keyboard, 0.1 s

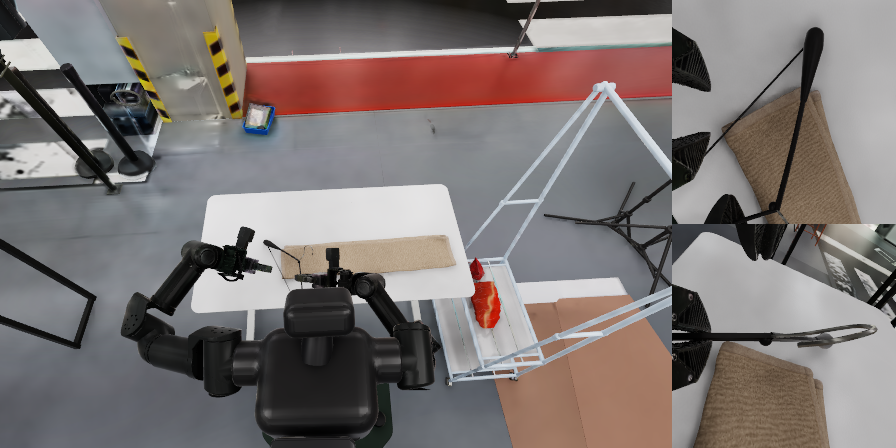R -158 1325 539, -76 56 34, 65 67 36, 5. L -284 1282 560, 31 90 29, 92 -21 -35, 38. Camera 1411, 0 86 51, 100 0 0

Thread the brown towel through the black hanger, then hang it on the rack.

R> f3 x5 L> x1
